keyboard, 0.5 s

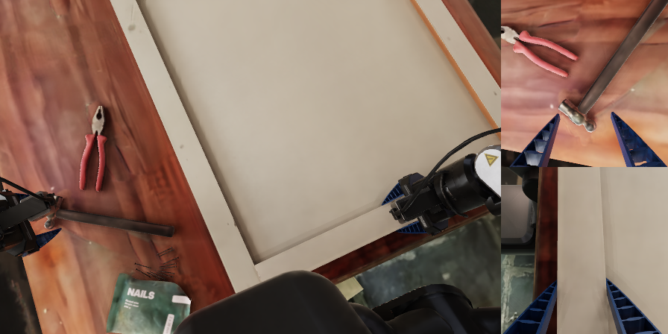R 310 883 132, -41 89 -18, -41 0 91, 59. L -418 843 125, 31 89 33, 47 16 -87, 66. Camera 912, 0 96 26, 100 0 0

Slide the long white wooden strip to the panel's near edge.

R> d2 f3 w1 x42 L> d9 f16 w7 k8 e26 j9 x18
